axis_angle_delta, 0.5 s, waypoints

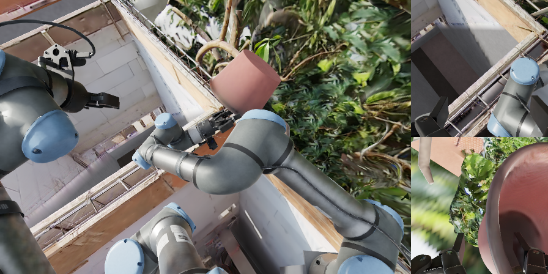R 566 1 149, 44 -88 16, 84 34 -43, 56. L 377 373 438, 50 2 -86, -1 -100 -3, 87. Camera 7 -8 861, 52 15 -84, 8 -99 -13

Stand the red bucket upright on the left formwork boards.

right position: 1.2 -2.8 0.0; rotation: 0.86 -0.50 -0.11 0.3; gripper: 5.5
